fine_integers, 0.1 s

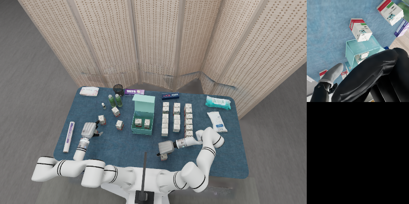R 196 -105 86, -39 0 -92, -28 95 12, 59, tips -23 89 130, -31 142 135, -30 88 80, -45 93 66, -61 88 57. L 314 353 212, 40 -59 -70, 90 11 42, 53, tips -4 84 133, 11 133 144, 18 90 83, 33 90 74, 51 91 69. Camera -86 -44 1317, 50 4 -86, 7 -100 0
19550,-10502,8580,4268,-27118,-877,5862,-2285,8883,13030,-3146,14236,13547,-2966,8758,7954,-4550,9266,6612,-6060,8782,5721,31420,35325,21240,16975,16368,-1637,5252,-429,8388,13350,1117,13259,14426,1814,9012,8328,3304,8984,7369,5116,9094,6920

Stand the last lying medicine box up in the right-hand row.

19365,-10607,7740,4248,-27035,-889,5637,-2265,8959,12972,-3147,14232,13547,-2966,8758,7954,-4549,9266,6612,-6058,8783,5717,31406,35298,21244,16976,16365,-1628,5666,-429,8389,13349,1121,13203,14418,1813,9013,8325,3305,8983,7373,5116,9094,6920
